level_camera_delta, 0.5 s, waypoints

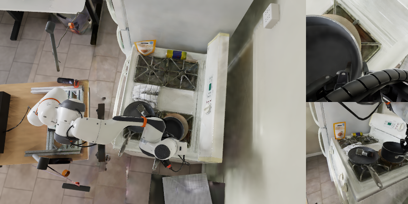R 141 1339 137, 30 93 24, 60 1 -80, 23. Camera 1457, 0 96 27, 100 0 0

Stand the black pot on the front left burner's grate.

R509504500500501499477
